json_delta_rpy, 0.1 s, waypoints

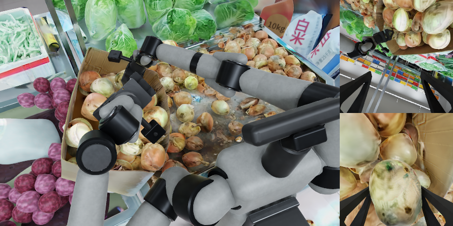R 589 177 333, 32 37 -87, 85 -52 9, 81. L 275 241 578, 78 -1 -63, -31 87 -39, 89. Camera -166 274 1068, 58 -21 -79, -34 -94 0

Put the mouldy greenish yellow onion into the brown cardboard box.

{"right": {"position": {"x": -1.2, "y": 4.5, "z": -0.5}, "rotation": {"roll": 0.6, "pitch": 0.1, "yaw": 0.5}, "grip": 0.45}}
